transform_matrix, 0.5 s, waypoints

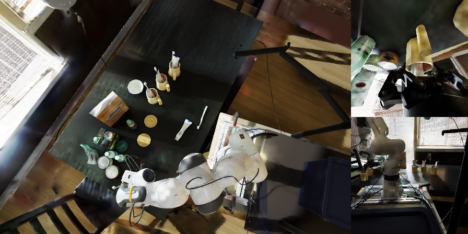R 569 381 90, 41 40 -82, -70 71 0, 81. Camera 321 139 1337, 8 -23 -97, -95 -32 0
matrix: -0.582 -0.700 0.414 0.569 -0.572 0.715 0.403 0.381 -0.578 -0.002 -0.816 0.090; gripper: 0.081

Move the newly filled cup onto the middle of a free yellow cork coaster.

matrix: -0.575 -0.709 0.409 0.540 -0.582 0.705 0.405 0.319 -0.575 -0.005 -0.818 0.139; gripper: 0.040
